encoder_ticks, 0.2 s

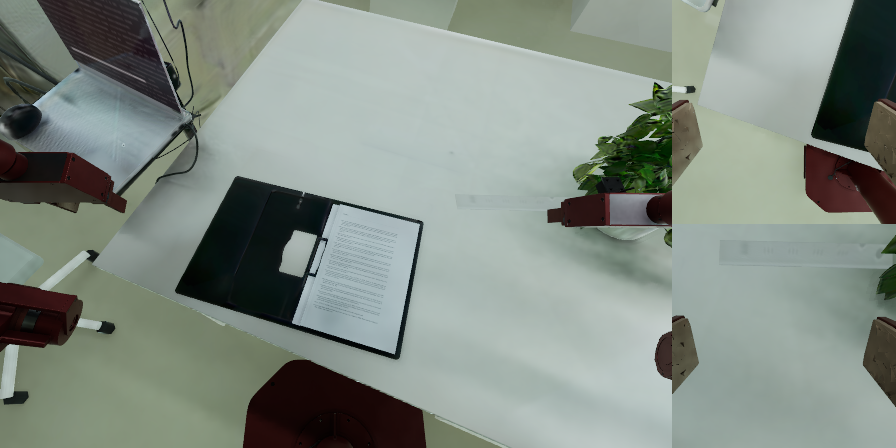R joints 142 -64 -83 -117 31 132 8, 449 -415 213, 44 0 -90, -1 -100 0, 74. L joints 27 79 -68 -109 -36 138 -40, 459 405 228, 21 -1 -98, -1 -100 1, 74. Base. Head 0 62. Camera 179 0 690, 47 0 -88, 0 -100 0
3665,1317,1103,713,2401,3548,2139,74,2352,2945,1280,808,1634,3620,1596,74,0,0,2048,2048,2753

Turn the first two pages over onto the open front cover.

3665,1317,1103,713,2401,3548,2139,74,2352,2945,1280,808,1634,3620,1596,74,10,-1,2050,2048,2753
